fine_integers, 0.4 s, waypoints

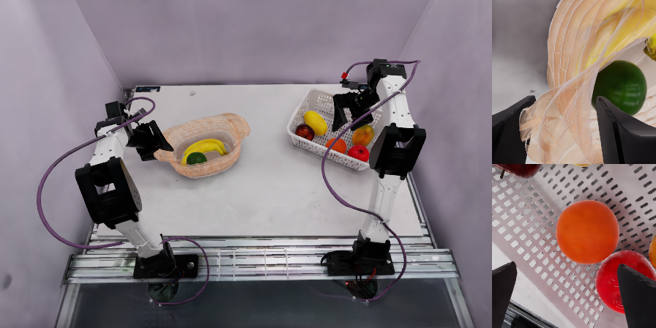R 439 -299 139, 14 42 -90, 29 -89 -37, 83. L 366 332 118, 43 -36 -83, 25 -83 49, 51. Camera -180 34 949, 51 1 -86, -1 -100 -2
43936,-29903,13890,-26951,-3544,-2742,8340,36633,33221,11833,25855,4856,5182,5146

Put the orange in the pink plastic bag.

43227,-31913,13643,-27549,-3260,-2277,8398,36621,33219,11829,25858,4849,5177,1144
